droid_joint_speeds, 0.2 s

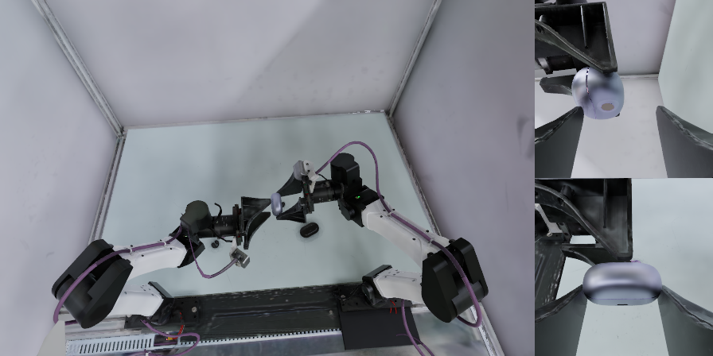R joints 25 68 41 7 -65 -17, 212 -45 228, -1 99 -14, 100 1 -1, 64. L joints -41 76 22 51 48 92, 205 -10 212, 1 -100 -3, 0 3 -100, 67. Camera -186 2 956, 56 -3 -83, -7 -100 -2

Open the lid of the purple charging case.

[0.00, 0.00, 0.00, 0.00, 0.00, 0.00, 0.73, -0.05, 0.04, 0.03, 0.01, -0.04, 0.00, 0.22]
